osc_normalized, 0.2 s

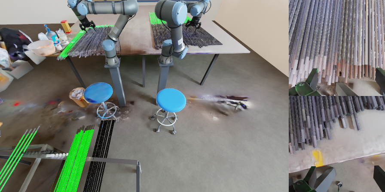R 184 -576 256, 32 4 -95, -23 -97 -12, 88. L 224 516 259, 42 -9 -90, 14 -98 16, 87. Camera -1160 -15 759, 65 -2 -76, -4 -100 0

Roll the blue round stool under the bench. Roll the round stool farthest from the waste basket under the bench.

[-0.271, -0.109, -0.144, 0.009, -0.010, -0.059, -1.00, -0.195, 0.107, -0.151, -0.036, -0.024, 0.030, -0.99]
